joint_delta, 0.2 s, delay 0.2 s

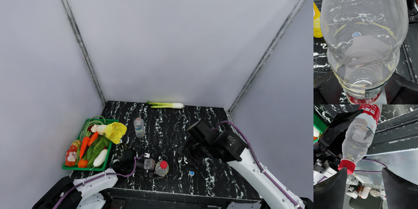R joints 46 82 99 -84 -9 84, 157 -55 290, 17 38 -91, -55 -73 -41, 52. L joints -37 69 19 38 54 17, 163 22 143, -1 -99 -12, -99 3 -13, 54. Camera -64 42 868, 70 4 -72, 7 -100 1

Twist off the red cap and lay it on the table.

R508506506496508506501 L457496581272367609459
